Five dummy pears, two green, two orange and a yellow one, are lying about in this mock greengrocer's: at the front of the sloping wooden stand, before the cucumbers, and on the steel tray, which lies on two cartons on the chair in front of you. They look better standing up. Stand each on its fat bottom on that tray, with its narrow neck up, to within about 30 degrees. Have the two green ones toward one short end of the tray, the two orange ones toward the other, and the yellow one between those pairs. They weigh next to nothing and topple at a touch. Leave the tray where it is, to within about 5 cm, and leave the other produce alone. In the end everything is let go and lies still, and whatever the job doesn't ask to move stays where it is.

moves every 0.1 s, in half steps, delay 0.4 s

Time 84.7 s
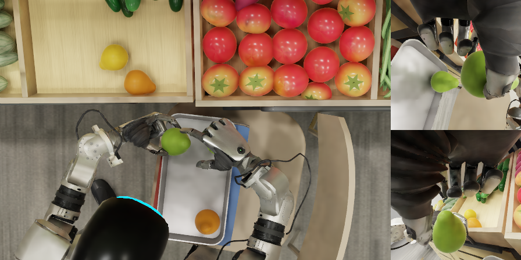C597 R467764219423560481540524412064e497745163 L451777221585510448541551576054e396750176

R483520501497504503493
R478520499498502501495
R481516497
R490508496500500500493
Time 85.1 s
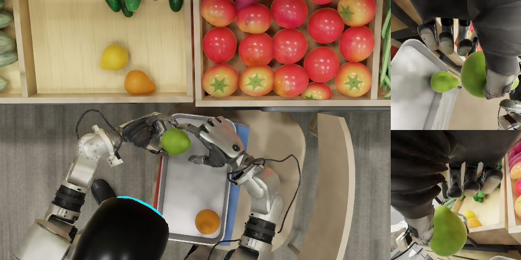C597 R463767221417554484532522408058e493747163 L451777221585510448541551576054e396750176

R494504496501500502495
R494502496499500503493
R495502498499500503493
R495500498499500503493
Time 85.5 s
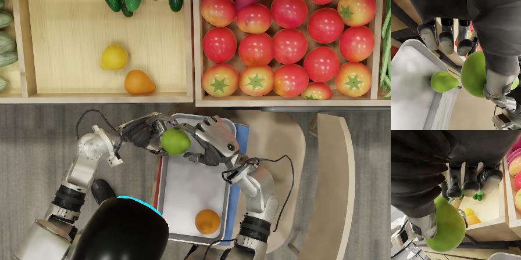C597 R461770221417554485531522407052e492748163 L451777221585510448541551576054e396750176

R496500500500500500493
R497500499500500500493
R498500501500500500493
R498500501500498500495
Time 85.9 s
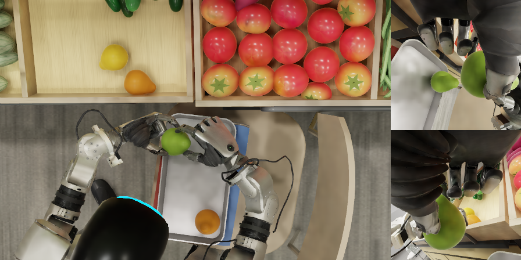C597 R461770221417554485531522407041e491748163 L451777221585510448541551576054e396750176

R498500501500498500495
R500500500500500500507 L501500497502500499522
R499498498 L501500497502502499522
L502500499502500499509
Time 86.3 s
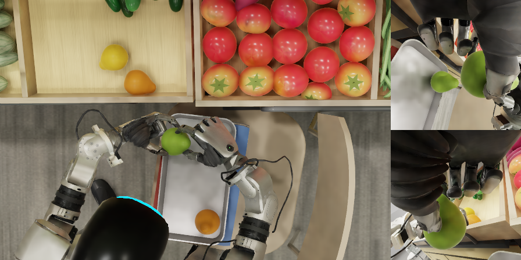C597 R460770221417553485530522407037e491748162 L451777221585510448541551576054e396750176

hold
hold
hold
R500502500 L490500507
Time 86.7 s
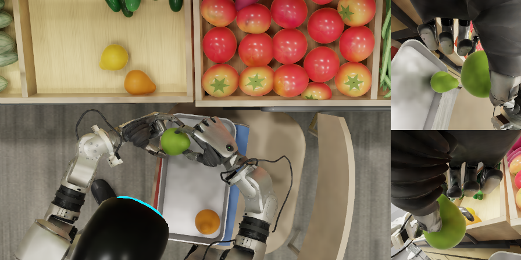C597 R460770221417553485531522407037e491748162 L450777221585510448541550576068e396750176

R500504500499500498500 L479498513
R500504500 L471496519
R500504500500500496500 L470498521
R500508500501500491500 L473500524501502508500
R498510501502500488500 L475500528504502514500
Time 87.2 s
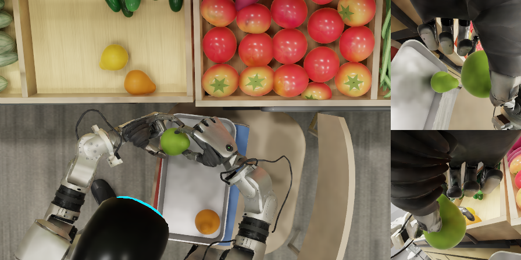C597 R460770221417553485531522407037e491748162 L450777221584510447542550576068e396750176

R498510501502500488500 L477502527503502518500
R498510501500500489500 L479504528505504522500
R498512501499500487500 L481504532507504527500
R498512501501500487500 L482506534509506531500
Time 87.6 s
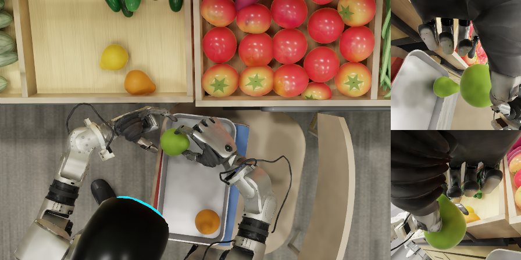C597 R460771221418556485531520407037e491748162 L446776225583512446542550576068e394750179

R497512499501500487500 L483506531510506533500
R496512500501500487500 L484506533510506533500
R496512502501500487500 L484506533510506533500
R498512501501500487500 L482506534510506535500
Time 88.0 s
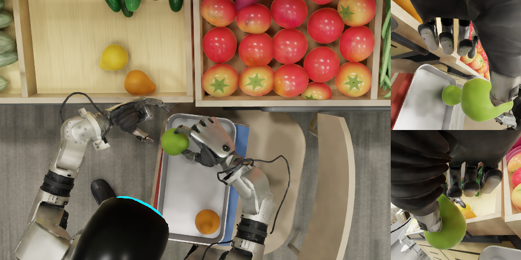C597 R460773221422561484533518407037e490748161 L443777230579525444538552576068e392749185

R498512501501500487500 L480506535510506535500
R498510501501500487500 L480506535510506535500
R496510502501500487500 L481506536512506534500
R496512500499500487500 L480508535511504537500
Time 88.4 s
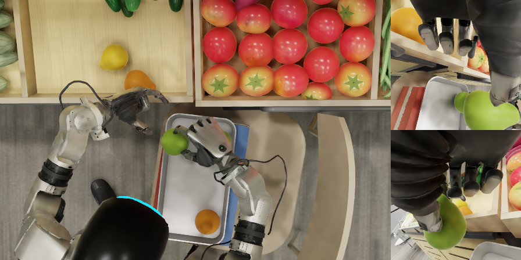C597 R459775220427567484534516407037e490749160 L441777235569541441533554577068e390748191

R496512500499500487500 L479508537511504537500
R497512499501500487500 L477506538512504538500
R497512499501498487500 L475506539514504538500
R498512501501498487500 L475506539514504538500
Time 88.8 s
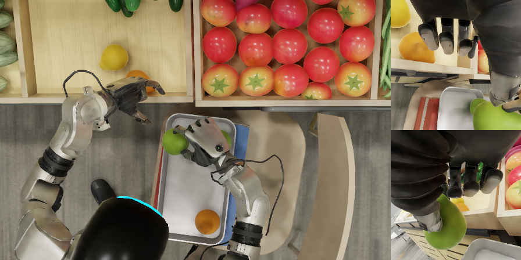C597 R459777220432571484535513407037e489749160 L440777239558556440528555579068e390746198

R498512501501500487500 L476506541514504538500
R496512502501500487500 L476504541514504538500
R496512502501500487500 L476504541514502538500
R496512502501500487500 L475504543514502538500
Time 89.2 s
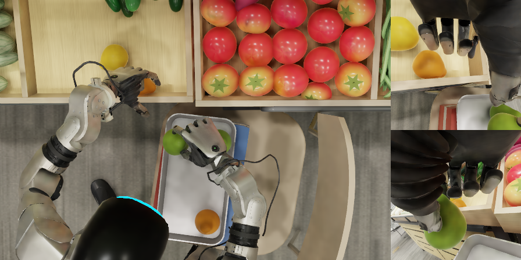C597 R458779220438577484537510407037e488749159 L437778245538572442521555581068e391743206

R497512499501500487500 L475502543516502537500
R497510499501500487500 L473500544516504537500
R497510499501500487500 L473500544515504535500
R496512500501500487500 L474498546515504535500
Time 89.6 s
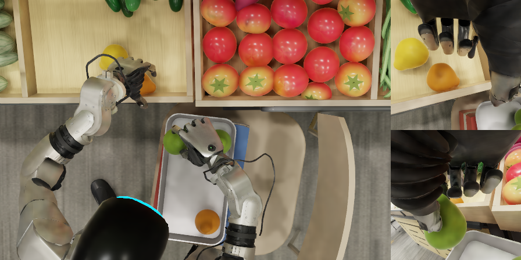C597 R457781220444581483537507407037e487750159 L436779250519581445515553583068e394740212

R496512500501498487500 L476498545517504534500
R498508501501498491500 L482496534512500523500
R498506501501500491500 L483496531511500521500
R498506501501500491500 L484494535513500521500
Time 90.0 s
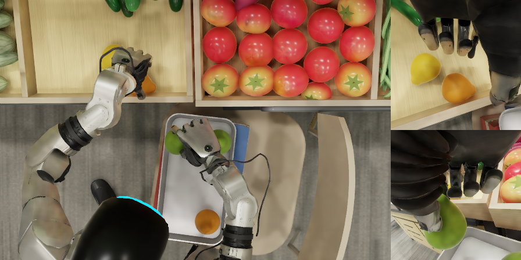C597 R457783220450585483537504407037e486750158 L433780255498587450510550586068e398738216

R498506501501500491500 L487492536513502521500
R497508499501498491500 L486492534512500519500
R496508500501498493500 L486490534512500519500
R497506499501498493500 L486490534513500516500
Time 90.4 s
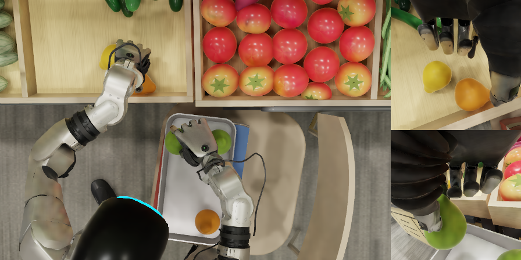C597 R457785220455588483538502407037e485750158 L431781259483587454506547588068e401736219

R498506501501500493500 L487490531513500514500
R498504501501500493500 L488490529512500512500
R496504500 L491488530512500512500
R497504499 L491488530511500511500
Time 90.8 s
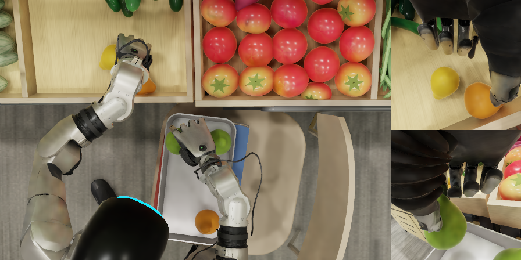C597 R456786220459590483538500408037e485750158 L430782262471586458504544589068e405735221

R497504499500500496500 L490488528511498511500
R498504501 L491488525510498509500
R498504501501500493500 L493486525509498507500
L493486525509498507500
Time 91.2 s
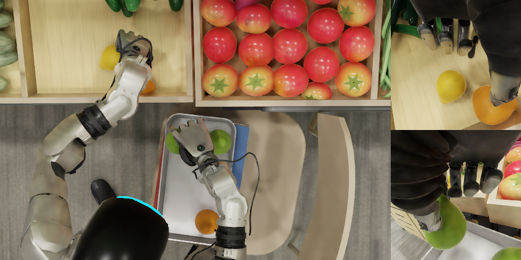C597 R456787220462591483538499408036e484750158 L429783264464585462503542591068e407734221

R498502501 L493486525509498507500
L495486524509498507500
R497502499501498497500 L494486522509498505500
L494486522509500505500
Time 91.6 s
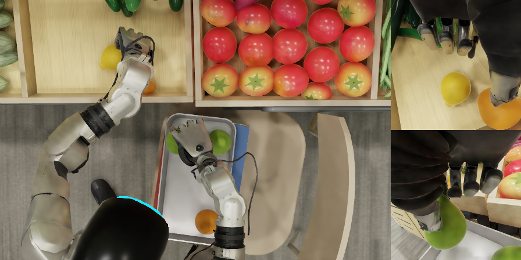C597 R456787220463592483538498408036e484751157 L428783265459584464502541591068e409734222

R498502501500500496500 L495484524509500505500
L496484521509498505500
R500502500 L496484521509498505500
R499504498 L494486522509498505500
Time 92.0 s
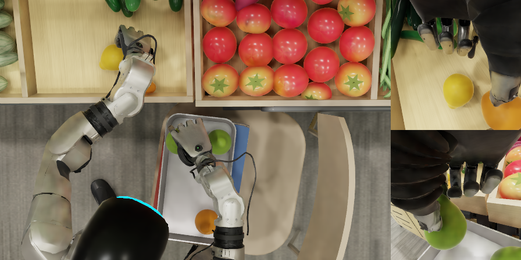C597 R456788219465592483538498408036e484751157 L428783266456582465501540592068e410734222

L494486522510498504500
R499504498499500498500 L494486522510498504500
L495484524509498505500
R500502500499500498500 L494484522509498505500
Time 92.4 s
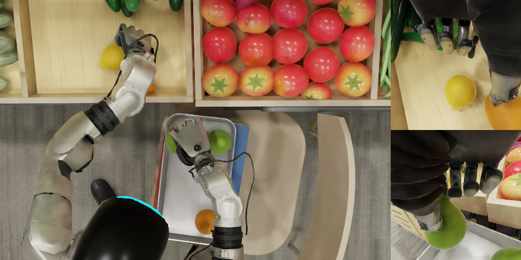C597 R456788220466593484538498408036e483751157 L428783267453581466501539592068e411733222

L495486519508498503500
L496486517507498501500
L496486517507496501500
L496484517507498501500
